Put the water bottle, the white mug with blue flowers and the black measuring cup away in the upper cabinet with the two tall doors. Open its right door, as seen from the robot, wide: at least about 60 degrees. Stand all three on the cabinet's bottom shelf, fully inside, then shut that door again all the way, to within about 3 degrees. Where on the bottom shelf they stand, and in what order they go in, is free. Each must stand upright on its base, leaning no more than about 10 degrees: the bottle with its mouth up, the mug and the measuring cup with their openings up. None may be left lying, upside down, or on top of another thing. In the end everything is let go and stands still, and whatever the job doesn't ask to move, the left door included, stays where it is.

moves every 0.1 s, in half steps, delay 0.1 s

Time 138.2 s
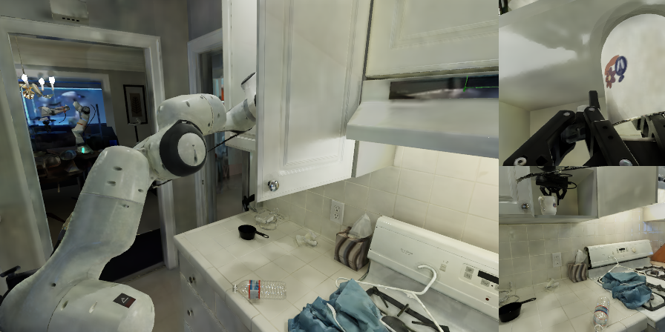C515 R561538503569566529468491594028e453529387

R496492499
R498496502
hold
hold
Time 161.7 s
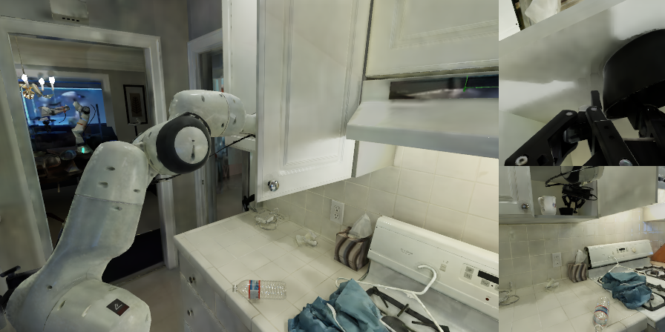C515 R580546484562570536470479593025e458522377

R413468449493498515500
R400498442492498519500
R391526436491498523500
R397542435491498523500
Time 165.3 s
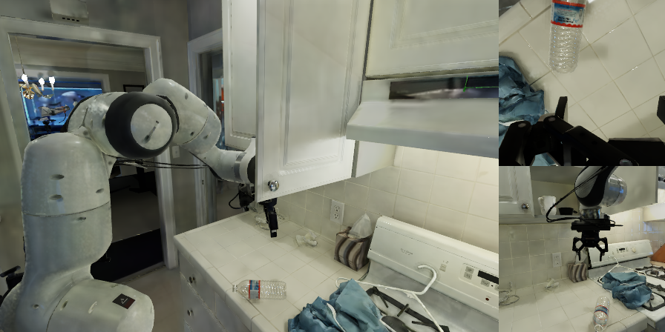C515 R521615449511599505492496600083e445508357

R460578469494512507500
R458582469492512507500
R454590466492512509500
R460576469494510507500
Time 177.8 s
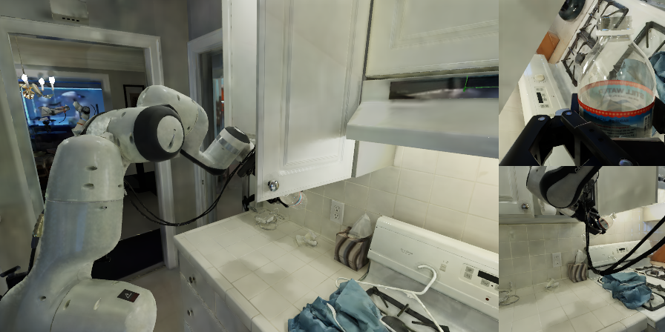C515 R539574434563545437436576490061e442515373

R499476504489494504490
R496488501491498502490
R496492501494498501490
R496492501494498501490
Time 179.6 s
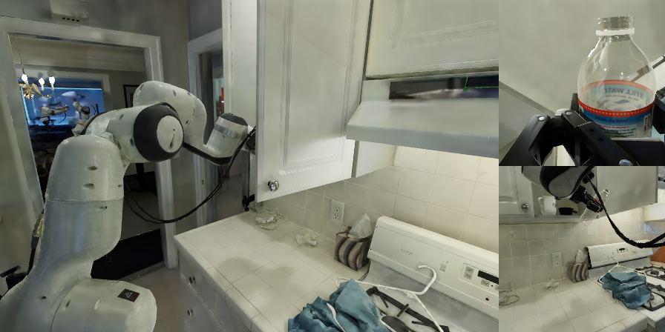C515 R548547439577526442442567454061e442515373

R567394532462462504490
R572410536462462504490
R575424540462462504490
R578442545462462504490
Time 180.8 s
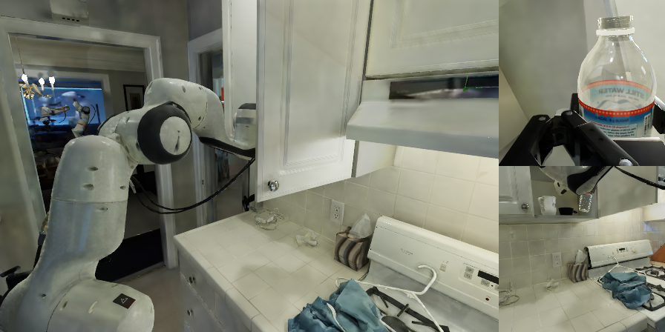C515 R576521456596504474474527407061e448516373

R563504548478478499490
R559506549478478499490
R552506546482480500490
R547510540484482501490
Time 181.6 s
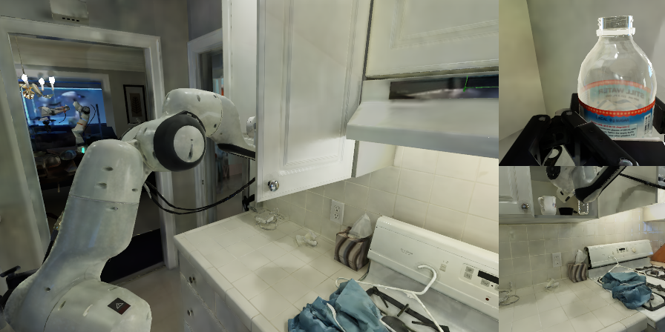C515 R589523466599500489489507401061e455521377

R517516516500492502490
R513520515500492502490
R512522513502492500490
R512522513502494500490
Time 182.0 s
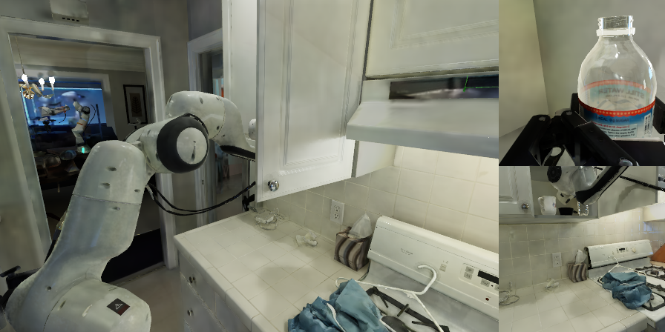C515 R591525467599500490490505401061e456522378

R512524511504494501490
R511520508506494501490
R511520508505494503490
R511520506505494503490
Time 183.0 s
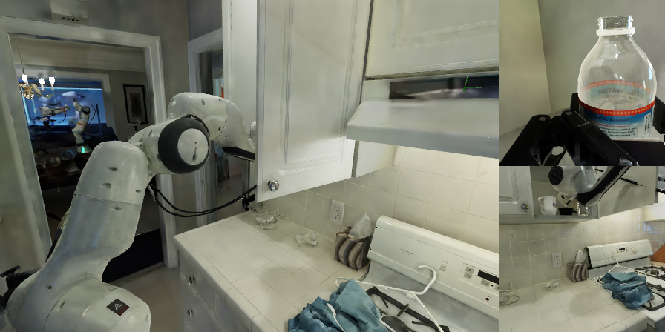C515 R592526468600499492492504400061e457523379

R501520506
R499520506
R499518506
R499518506
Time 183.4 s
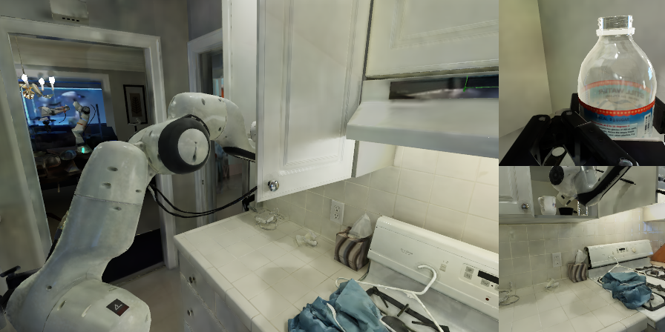C515 R593526468600499492492505400061e457523379

R500514502
R500508498
R500508498502500502522
R500510498502500502522
R498510498502500502523
R499504496502500502515
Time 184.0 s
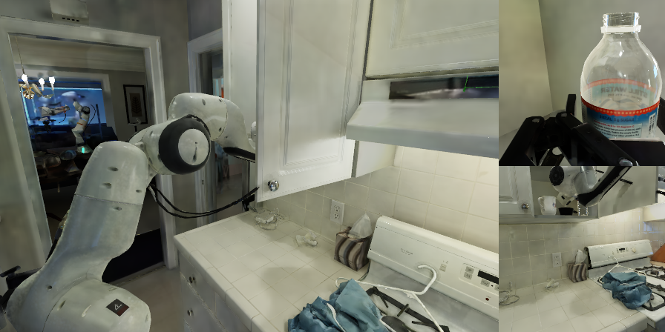C515 R593527468600500493493505400072e457523379

R495494495502500502507
R493488492
R493486492
R493488492
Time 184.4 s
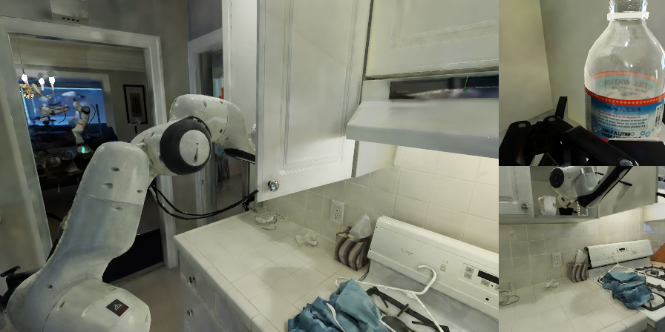C515 R593528468600500493493505400083e457523379

R495490495
R495496495
R496502497
R496506499
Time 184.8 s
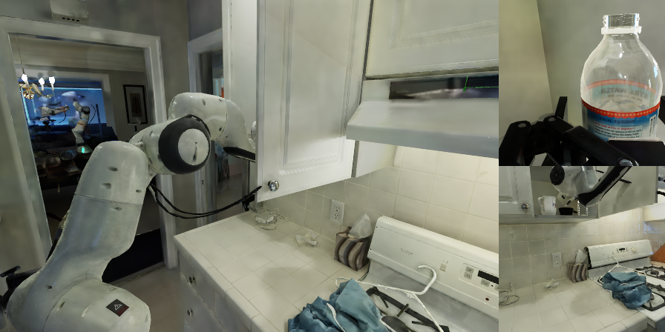C515 R593526468600500493493506400083e457523378

R482508500
R467506501
R438504503
R416500501
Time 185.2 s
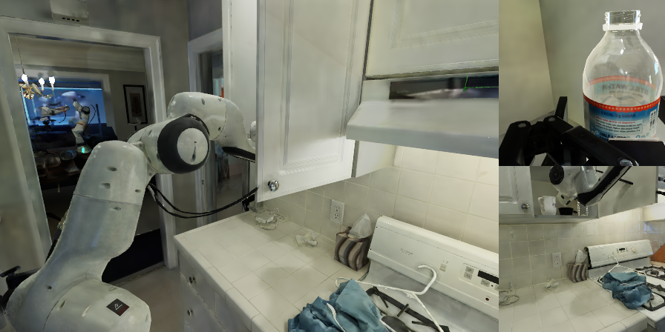C515 R591527469600501494494506400083e456522378

R400494487500504502500
R395490474501504506500
R413490465501504504500
R418486450504504511500
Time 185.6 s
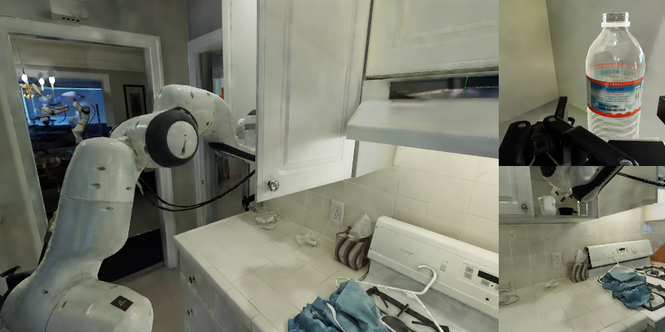C515 R578526470600504494493506400083e450517374

R421486440503504515500
R421486436505506517500
R416484431504506521500
R415484429503506523500
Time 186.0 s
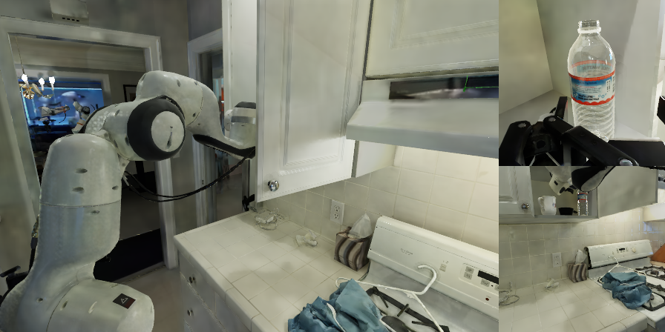C515 R568524465599511493492509401083e445511365

R414482425503506523500
R435488439503504517500
R437488438502504519500
R436490433502506521500
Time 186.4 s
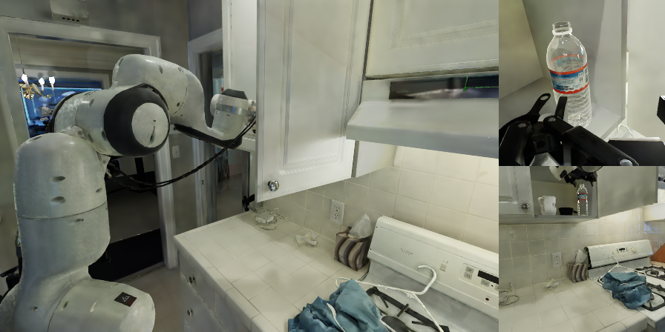C515 R557520457597522493490512401083e441507354

R429486428503508523500
R439486440502506519500
R437484438502504519500
R434486435502506521500
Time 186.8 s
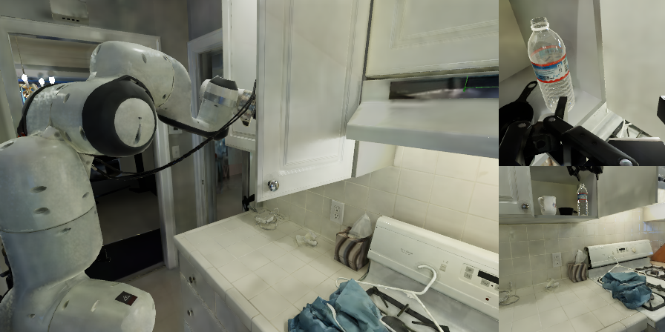C515 R547518450594533492487514402083e438504345

R429484428503506523500
R441486441502506519500
R439484438502504521500
R438486436504506521500
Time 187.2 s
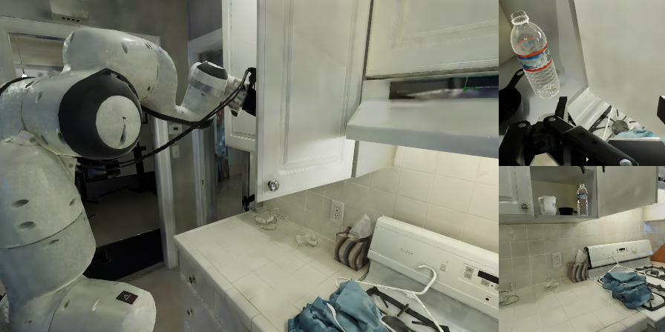C515 R538515442590543492484515402083e436503337

R430484432503506523500
R442486443502506519500
R441484443502504521500
R439486440504506521500
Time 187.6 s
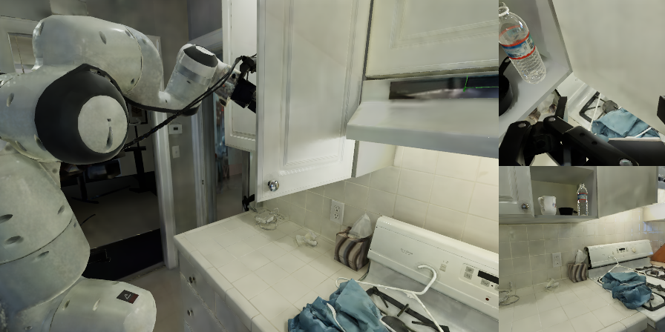C515 R528512434584553492481516403083e434503329

R432484435503506523500
R446484446502506519500
R444482443502504521500
R443480441503504523500
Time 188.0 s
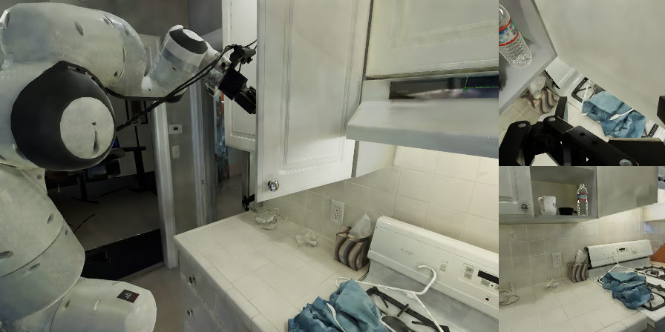C515 R519510427578562493478517404083e433503323

R435478437505506526500
R448476448504506519500
R448474446504504521500
R446476444503502523500
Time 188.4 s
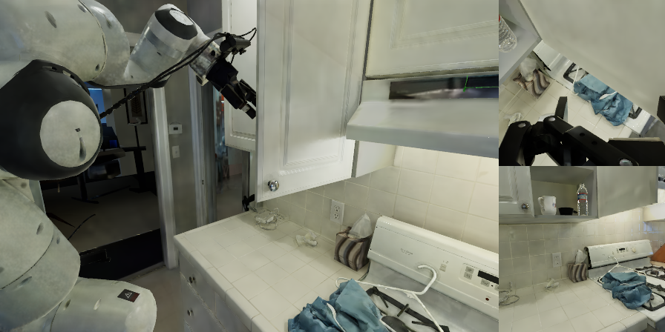C515 R509508418571571494475517405083e432504316

R440476436502502527500
R454476447502502521500
R455476443504500521460
R452478439503498523460
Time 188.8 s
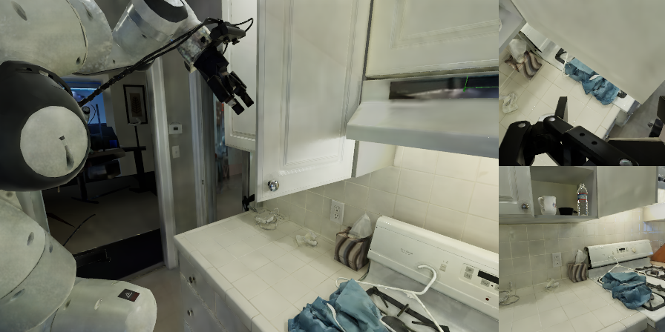C515 R501505410562578497474517405082e431506311

R445478431504498528460
R459480444503498523460
R457478440503496523460
R456480436503496525460
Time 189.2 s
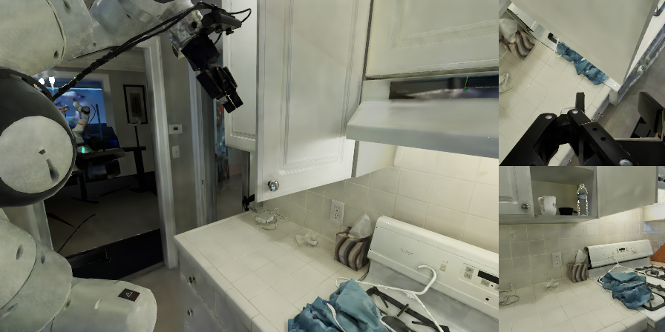C515 R493503401552585501474517405048e430507305

R452480427504494529460
R466482440503496523466
R471484435505494526474
R474486427506492532484
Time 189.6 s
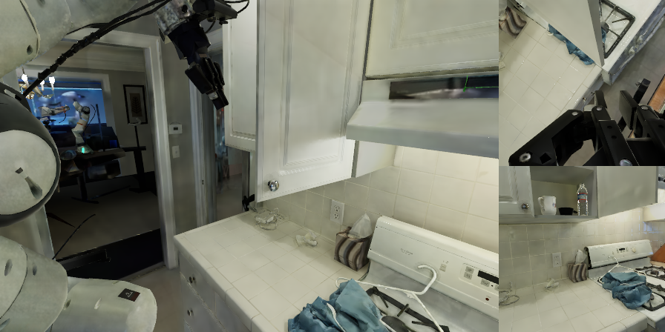C515 R486501392542591505476517404012e430510299

R476488430508490532493
R489490424510490539500
R500494420513490544500
R523504427517492546500
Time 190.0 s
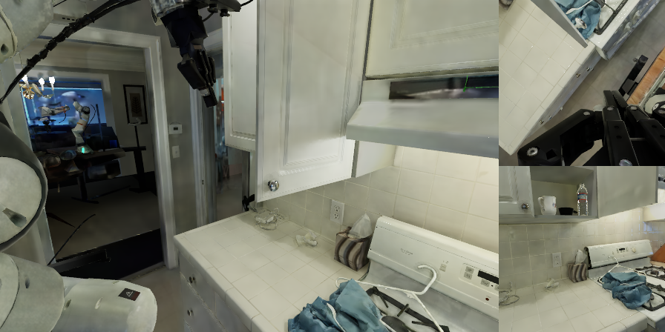C515 R482501381526596512478518404000e431513294

R542510435518492549500
R564520460517494544500
R577526482516496540500
R578526498513498533500
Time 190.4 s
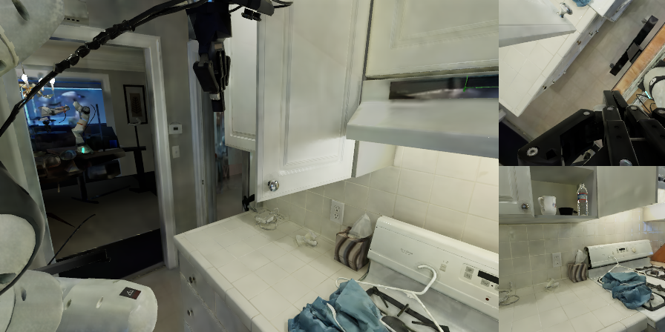C515 R488504371502597523478523405000e436516288

R580528517517498528500
R583528526517498524500
R586530530519498525500
R564522524515500517500
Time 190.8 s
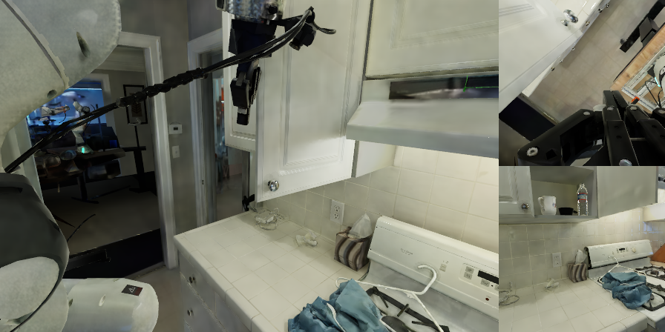C515 R499509371487594533476529407000e443518287

R562524527513498515500
R557524530514496511500
R555526532514496511500
R551528529514496511500
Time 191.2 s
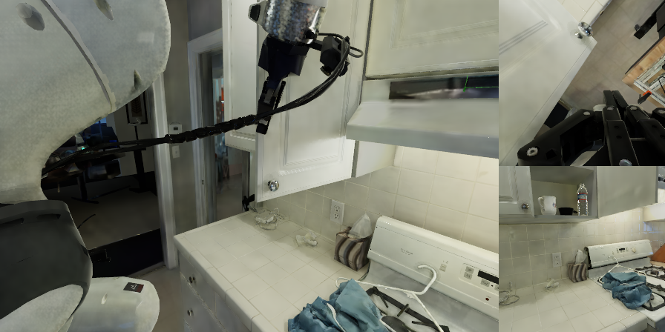C515 R508514374479589540475535410000e448519287

R542524525510496510500
R534518522509498508500
R527514518507498506500
R523510515507498504500
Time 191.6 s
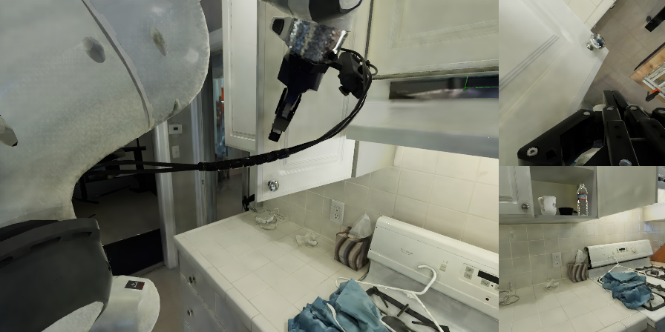C515 R514518377473585545475539411000e452520287

R522510513505498503500
R520510512505498505500
R520510512505500505500
R520510512505500505500
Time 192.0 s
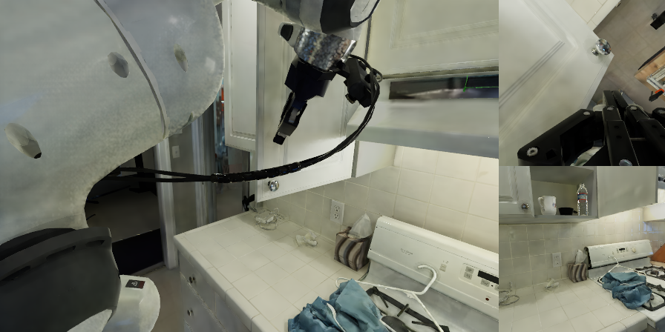C515 R516519379471583547475541412000e454521287

R516506510
R513504507
R509500506
R507500506
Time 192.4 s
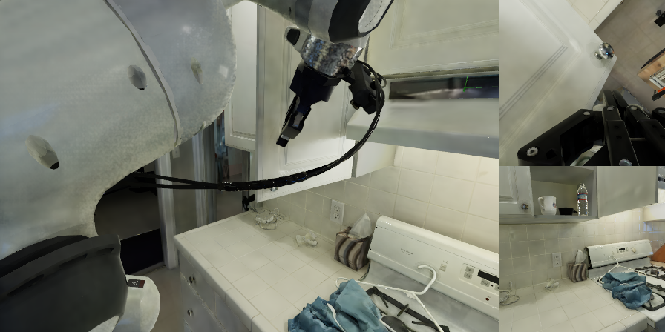C515 R518520379470582549475543413000e455521287

R507498506
R507500506
R507500504
R505498503
R504498501
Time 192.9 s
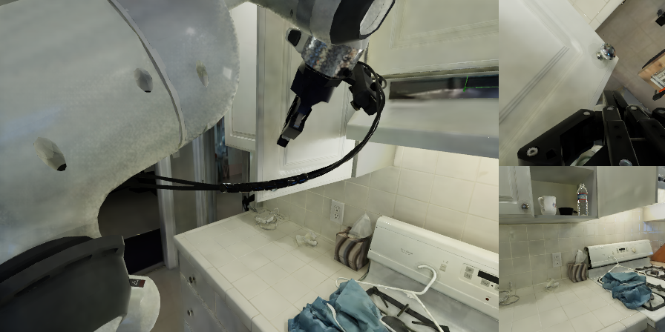C515 R518521380470582549475543413000e456522287

R502496498
R502496498
R502496498
R502496498
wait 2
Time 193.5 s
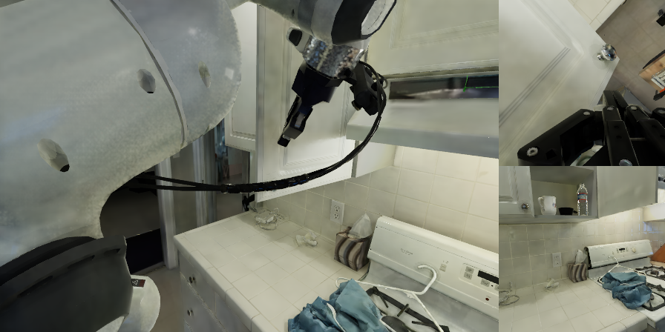C515 R519520380470581549475543413000e456522287

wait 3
R495502513
R491502525
R479502553500502498500
R468500575
